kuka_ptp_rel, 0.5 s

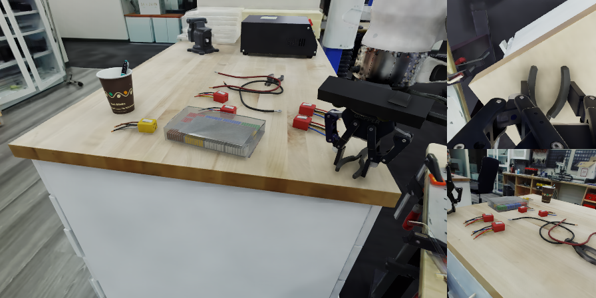R joints 10 -16 22 -166 12 151 118, 303 167 16, 0 0 -100, 99 -13 0, 46. Camera 279 625 312, 48 -68 -56, -82 -58 0

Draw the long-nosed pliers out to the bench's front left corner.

PTP_REL {A1 0.08, A2 0.15, A3 -0.12, A4 0.09, A5 -0.26, A6 0.02, A7 0.21}
GRIP(61.7)
